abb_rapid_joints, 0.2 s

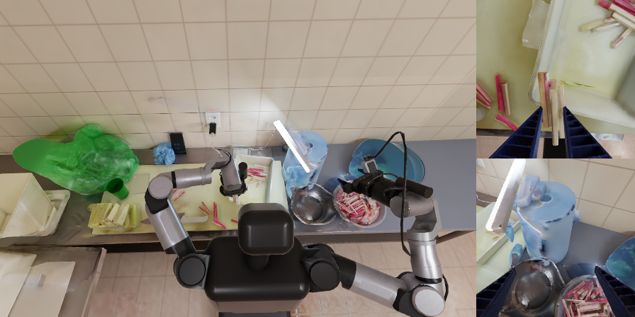R joints 50 -77 -85 -115 -121 66 -108, 341 -413 328, 76 31 -58, 38 -92 0, 103. L joints 67 163 93 -109 103 75 6, 354 68 131, 15 -4 -99, 9 -99 5, 28. Camera -128 36 1230, 53 1 -85, -3 -100 -3
T_ROB_R: MoveAbsJ [49.6,-77.5,-85.2,-115.2,-121.4,66.2,-107.7], vmax, fine, tool0;
T_ROB_R: g_MoveTo 103.4;
T_ROB_L: MoveAbsJ [67.2,163.2,93.1,-109.0,102.7,74.9,6.0], vmax, fine, tool0;
T_ROB_L: g_MoveTo 27.8;

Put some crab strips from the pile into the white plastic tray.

T_ROB_L: MoveAbsJ [67.2,168.3,93.2,-100.8,103.2,75.0,5.7], vmax, fine, tool0;
T_ROB_L: g_MoveTo 26.0;
